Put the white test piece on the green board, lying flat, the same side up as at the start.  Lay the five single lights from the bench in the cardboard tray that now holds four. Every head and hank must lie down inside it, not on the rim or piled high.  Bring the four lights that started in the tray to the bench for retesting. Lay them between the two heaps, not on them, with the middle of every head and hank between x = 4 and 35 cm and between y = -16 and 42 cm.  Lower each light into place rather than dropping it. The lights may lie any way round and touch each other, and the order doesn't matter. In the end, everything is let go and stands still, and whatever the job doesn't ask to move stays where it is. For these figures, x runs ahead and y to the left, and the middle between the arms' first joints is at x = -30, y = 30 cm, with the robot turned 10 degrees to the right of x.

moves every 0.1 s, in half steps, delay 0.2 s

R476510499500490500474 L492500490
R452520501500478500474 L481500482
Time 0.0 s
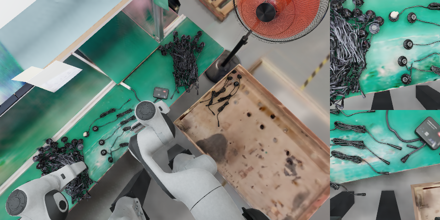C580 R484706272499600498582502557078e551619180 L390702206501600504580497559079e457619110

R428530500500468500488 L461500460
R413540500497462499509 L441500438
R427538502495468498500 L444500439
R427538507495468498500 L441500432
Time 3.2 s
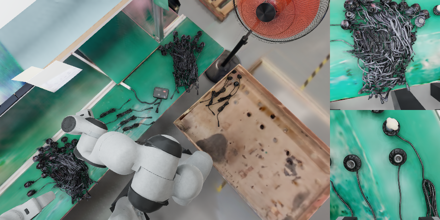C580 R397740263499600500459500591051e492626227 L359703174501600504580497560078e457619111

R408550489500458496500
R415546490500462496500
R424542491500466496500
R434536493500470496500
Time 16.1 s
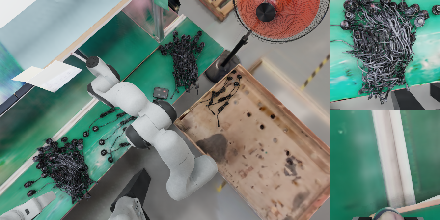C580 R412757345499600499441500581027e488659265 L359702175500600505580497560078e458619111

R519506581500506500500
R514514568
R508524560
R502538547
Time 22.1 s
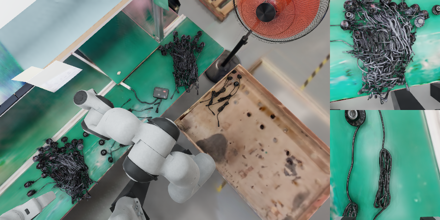C580 R406749294500600500446499584053e491634242 L359702175500600505580497560078e458619111

R496506506
R492504506
R491504504
R491504504
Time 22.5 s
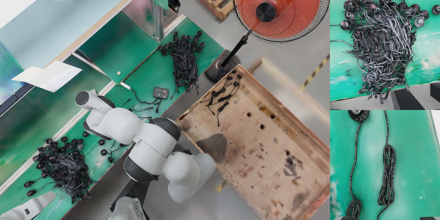C580 R407749294500600500446500584053e491633242 L359702175500600505580497560078e458619111

R491504504
R492504506
R493504505
R493504505
R495504504
R496504502
hold
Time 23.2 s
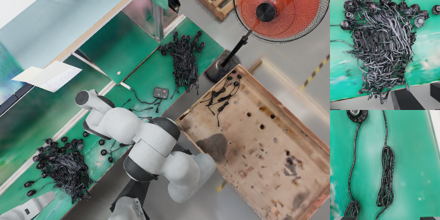C580 R406750295500600500446500584053e491634243 L359702175500600505580497560078e458619111

hold
hold
hold
R502496499
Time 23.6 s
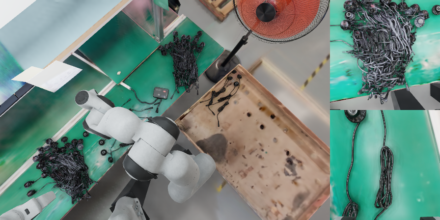C580 R405750295500600500446500584053e489635243 L359702175500600505580497560078e458619111

R486520488500504500500
R471544478500510500500
R468548476500512500500
R467570479500512500500
R473586487502510499500
R481578497502508499500
R488574503502506499500
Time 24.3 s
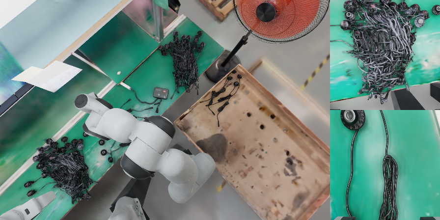C580 R402758290500600499450501587053e486639244 L359702175500600505580497560078e458619111

R492568506
R493558509
R495552509
R494542507
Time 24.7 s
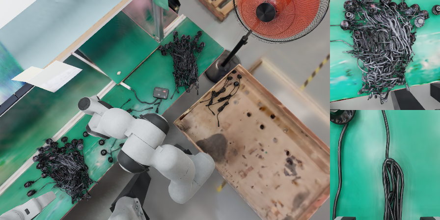C580 R401769290501600498451502587053e482645247 L359702175500600505580497560078e458619111

R494534507
R493524505
R493518505504504500500
R496514506504504500500
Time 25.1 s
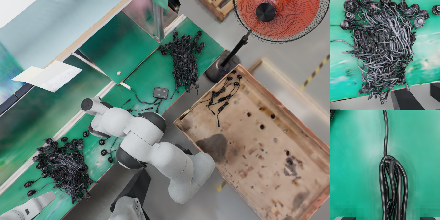C580 R401775290501600498451502587053e480648249 L359702175500600505580497560078e458619111

R496512506
R498508505
R498506505
R498504505505502502493
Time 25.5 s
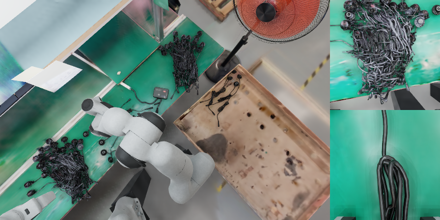C580 R400776290501600498452502587053e479650249 L359702175500600505580497560078e458619111

R498504505505502502493
R498502505504504500486
R499504503503502501486
R500502500502502499493
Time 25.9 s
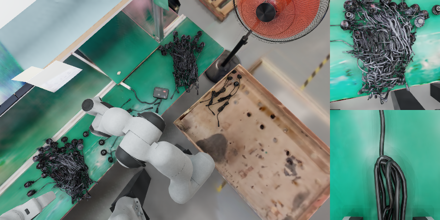C580 R400777291500600499452501588041e479650249 L359702175500600505580497560078e458619111

R500500500500500500486
R500500500500500500486
R500500500500500500486
R500500500500500500493
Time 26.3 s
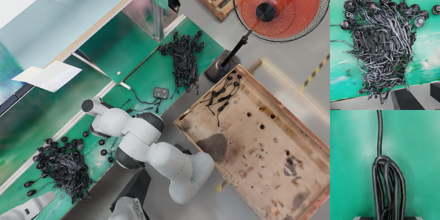C580 R400777291500600500452500588024e478650248 L359702175500600505580497560078e458619111

R500500500500500500493
R496482495500500500493
R492466490
R483424479
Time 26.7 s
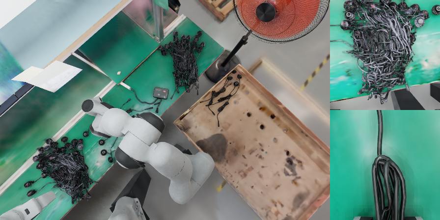C580 R400777291500600500452500588024e478650248 L359702175500600505580497560078e458619111

R475386467
R473352457
R475334450497502497490
R478330448497504497490
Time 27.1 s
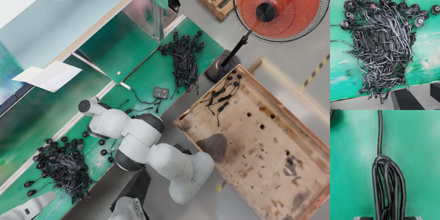C580 R395768289499600501452498588024e480646245 L359702175500600505580497560078e458619111

R484334446495506498490
R502340454495506498490
R520344459495506498490
R561362479492506497490
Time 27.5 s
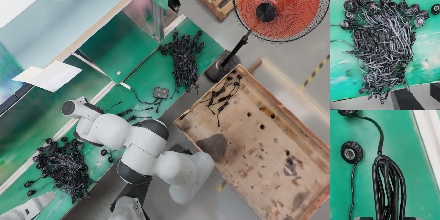C580 R390745283499600503454497589024e485636239 L359702175500600505580497560078e458619111

R596380492492506497490
R621418503493506499490
R634448509493502499490
R636470508493500499490
